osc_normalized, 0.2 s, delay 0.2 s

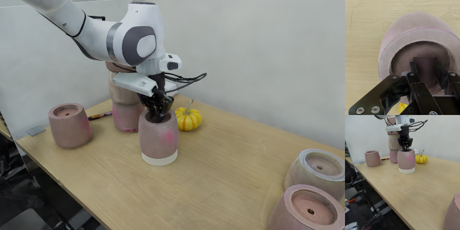R 558 49 160, 8 -1 -100, 0 100 -1, 31. Camera 76 -368 556, 69 50 -52, 59 -81 0

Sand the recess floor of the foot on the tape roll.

[-0.001, -0.090, -0.011, 0.000, 0.000, 0.000, 1.00]
